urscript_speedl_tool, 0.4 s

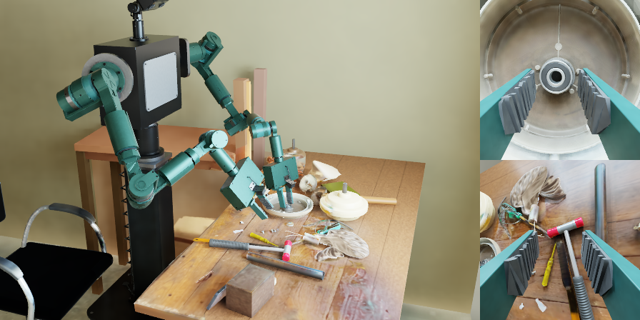R 81 726 1517, 60 80 3, -39 33 -86, 40. L 179 853 1857, 19 97 -17, -67 0 -74, 39. Camera 890, 0 34 94, 100 0 0

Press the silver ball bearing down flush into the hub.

speedl(in_tool([0.000, 0.000, 0.000, 0.00, 0.00, 0.00]), a=5) # right
rq_move(127) # right
speedl(in_tool([-0.005, 0.001, -0.006, 0.01, -0.02, 0.01]), a=5) # left
rq_move(196) # left
